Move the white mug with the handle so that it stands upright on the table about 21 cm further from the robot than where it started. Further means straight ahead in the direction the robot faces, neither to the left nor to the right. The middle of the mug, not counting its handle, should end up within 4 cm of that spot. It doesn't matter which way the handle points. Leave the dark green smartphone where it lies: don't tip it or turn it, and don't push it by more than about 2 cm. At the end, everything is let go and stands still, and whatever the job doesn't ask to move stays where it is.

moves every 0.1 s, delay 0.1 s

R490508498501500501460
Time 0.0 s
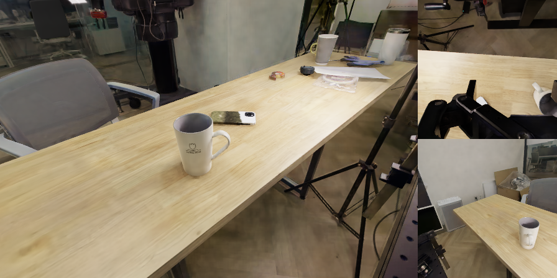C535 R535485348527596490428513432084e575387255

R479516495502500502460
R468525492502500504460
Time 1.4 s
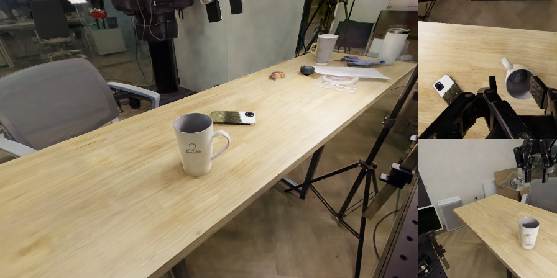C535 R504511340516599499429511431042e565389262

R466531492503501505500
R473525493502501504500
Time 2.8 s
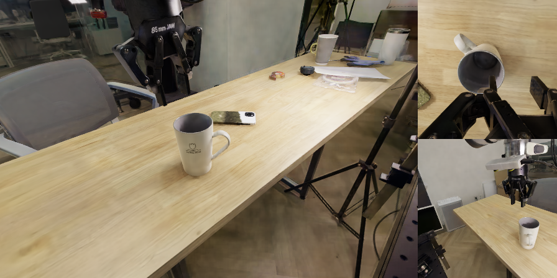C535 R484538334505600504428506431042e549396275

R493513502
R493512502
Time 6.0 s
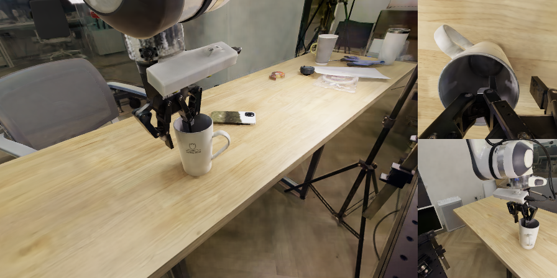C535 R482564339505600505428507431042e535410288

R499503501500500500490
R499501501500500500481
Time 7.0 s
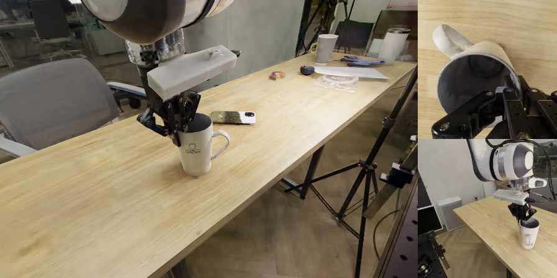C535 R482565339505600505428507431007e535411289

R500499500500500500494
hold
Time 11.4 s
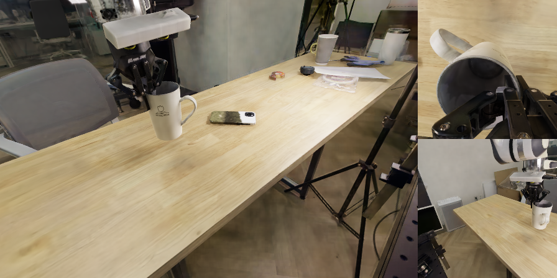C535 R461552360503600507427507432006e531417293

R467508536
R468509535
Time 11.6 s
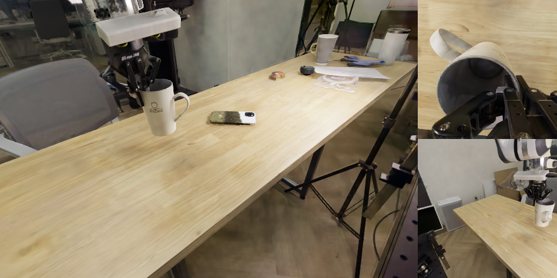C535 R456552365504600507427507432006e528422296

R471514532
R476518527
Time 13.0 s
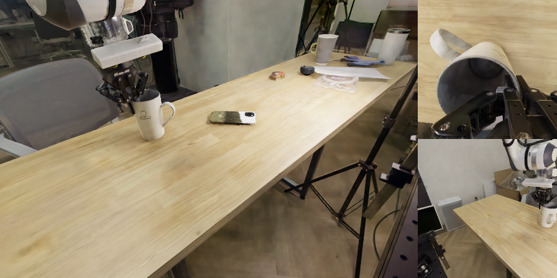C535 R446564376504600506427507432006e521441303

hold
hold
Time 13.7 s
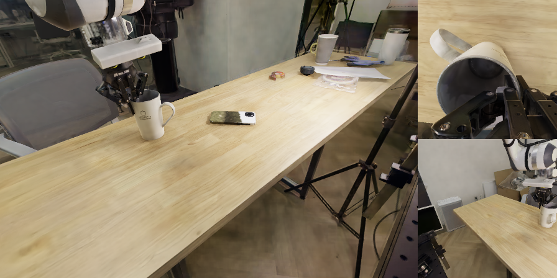C535 R446564376504600506428507431006e521442303

R501502499
R501502499
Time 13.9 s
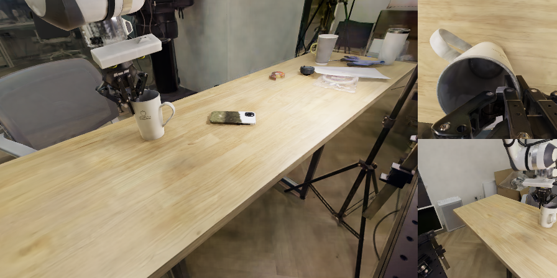C535 R446564376504600505428507431006e521442303

R502502499
R502502499
R502502499
R502502499
R502502499
R502501499
R502501499
R502502499
R502501499
R502501499
R502501499
R502501499
R502501499
R501501499
R501502499500500500540
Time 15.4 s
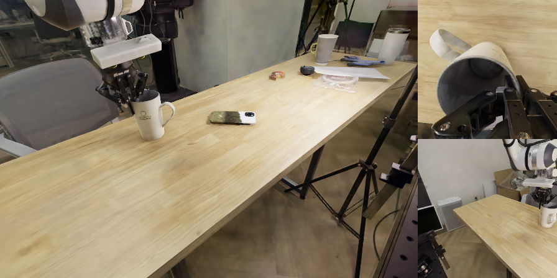C535 R446564376505600505428507431006e521442303

R501502499500500500540
R501502500500500500540
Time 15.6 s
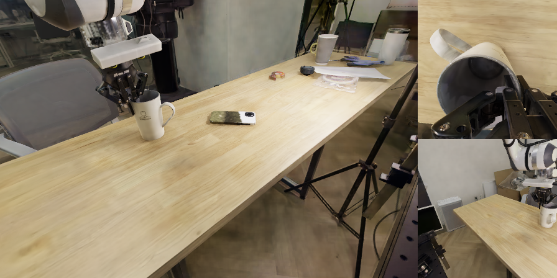C535 R447565375505600505428507431016e521442303

R498498502501500500540
R495485503501500501540
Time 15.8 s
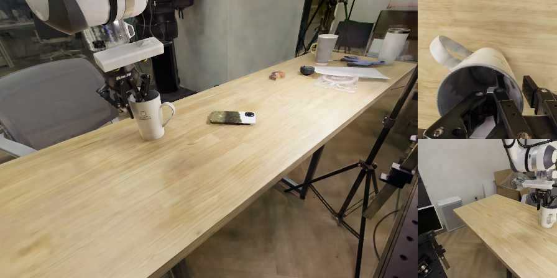C535 R448566375506600504428507431033e521442303

R494475502501500501540
R494458501501500501540
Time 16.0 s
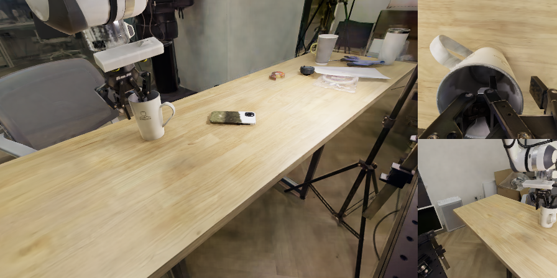C535 R447565375505600505428507431050e521441303

R495444499501500500535
R497434497500500500526
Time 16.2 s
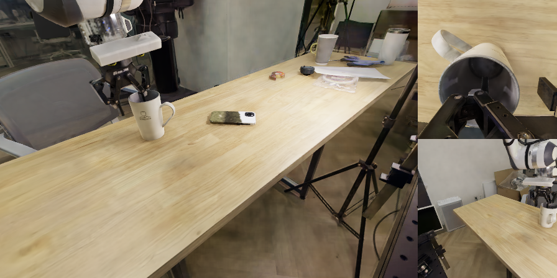C535 R445560376505600505428507431067e522439302

R499430495500500500518
R501448494500500500509
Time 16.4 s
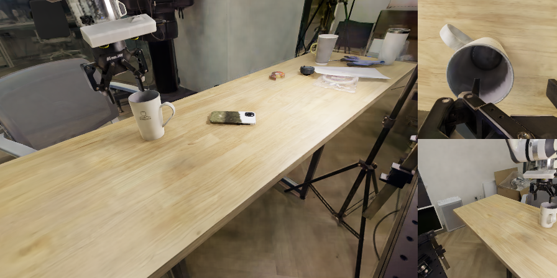C535 R444550376504600506428507431083e523435301

R503468493
R505487493
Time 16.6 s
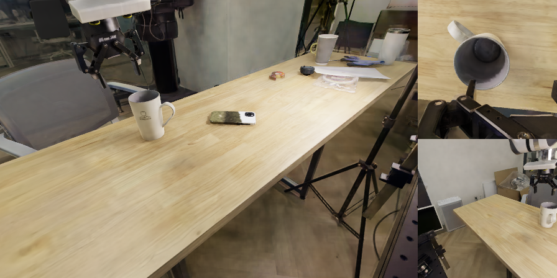C535 R444543376504600506428507431084e524432300

R505497494
R504498495
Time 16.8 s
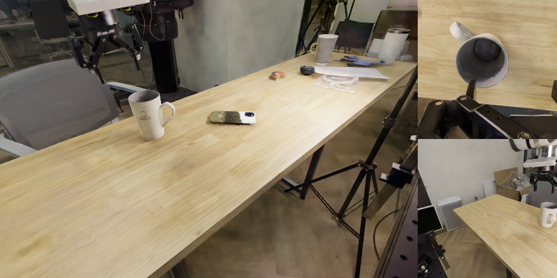C535 R445543376505600506428507431084e524431299

R502496497
R500494499
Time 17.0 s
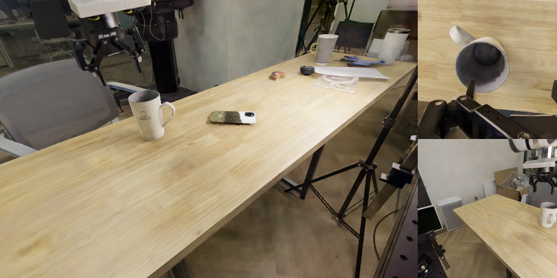C535 R445544375505600505428507431084e524430299

R499494499
R499496500
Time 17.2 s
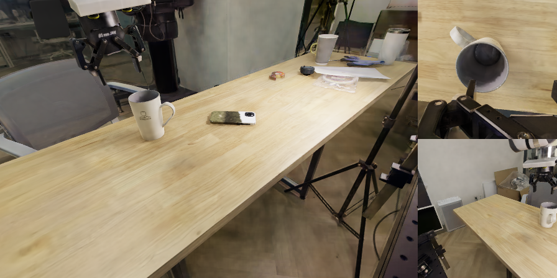C535 R445542375505600505428507431084e525429299

hold
hold
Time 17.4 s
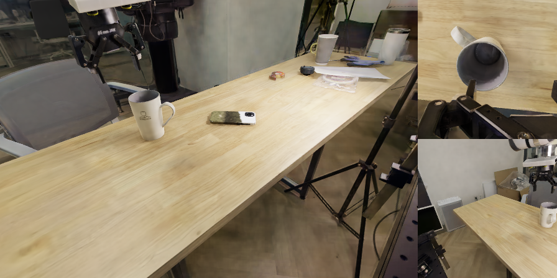C535 R445542375505600505428507431084e525429299

R499502500
R499502501
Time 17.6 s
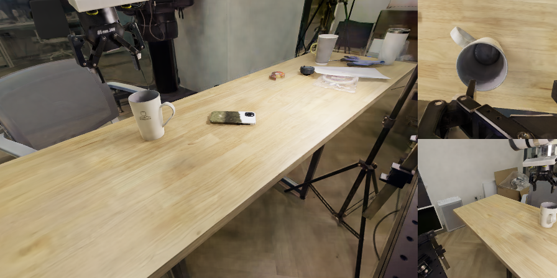C535 R445542374505600505428507431084e525429299

R499501502
R499501502
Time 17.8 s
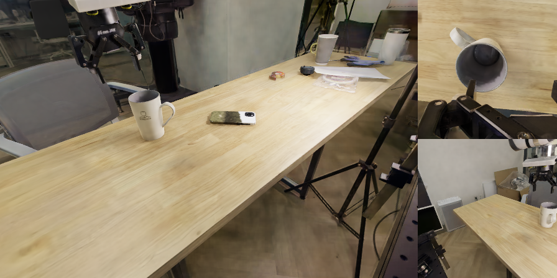C535 R445542374505600505428507431084e525429299

R498501502
R498501501
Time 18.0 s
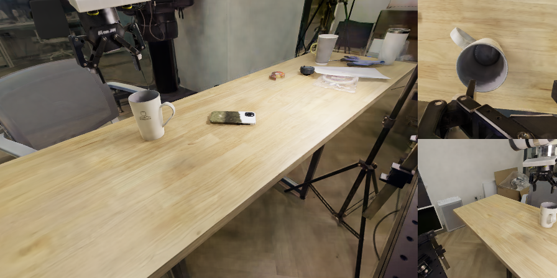C535 R446542375505600505428507431084e525429299

R498501501
R498501501
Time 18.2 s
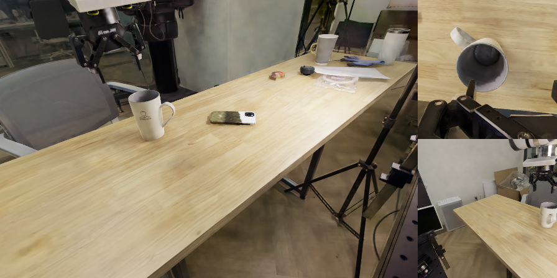C535 R445542375505600505428507431084e525429299

R498501501
hold
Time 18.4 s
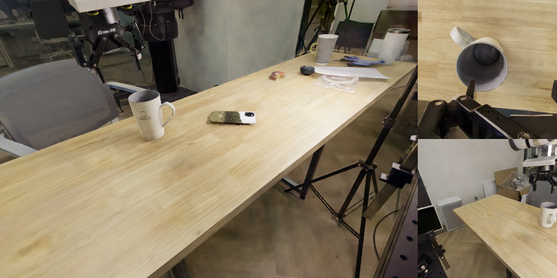C535 R445542375505600505428507431084e525429299

hold
hold
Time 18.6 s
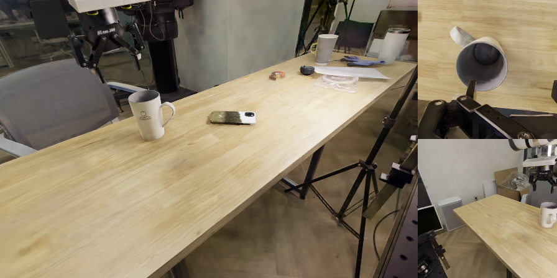C535 R445542375505600505428507431084e525429298

hold
hold
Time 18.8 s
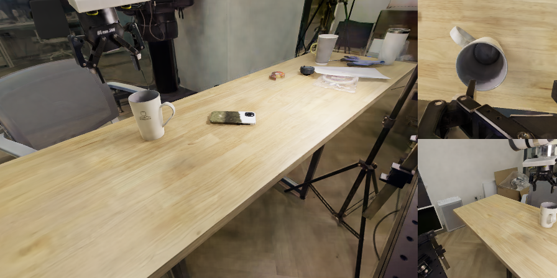C535 R445542375505600505428507431084e525429298

done
